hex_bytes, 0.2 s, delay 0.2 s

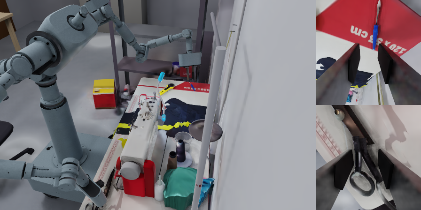R -246 927 568, 13 98 16, 76 1 -65, 42. L 235 878 1498, 8 93 -37, 97 1 24, 30. Camera 955, 0 60 80, 100 0 0

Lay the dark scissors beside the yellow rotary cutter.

80080D7EB8057F5803FFF800800800800800800A92
